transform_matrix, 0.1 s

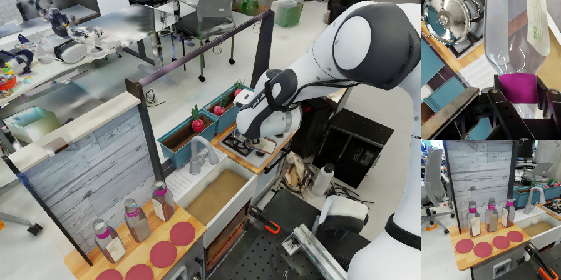R 555 -334 186, 28 -7 -96, -76 60 -27, 40. Camera 153 295 919, 48 -52 -71, -74 -68 0
matrix: -0.589 -0.757 0.283 0.555 -0.800 0.597 -0.067 -0.334 -0.118 -0.266 -0.957 0.186; gripper: 0.040

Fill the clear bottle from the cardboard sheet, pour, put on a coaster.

matrix: -0.606 -0.736 0.302 0.546 -0.778 0.628 -0.030 -0.313 -0.168 -0.253 -0.953 0.189; gripper: 0.000
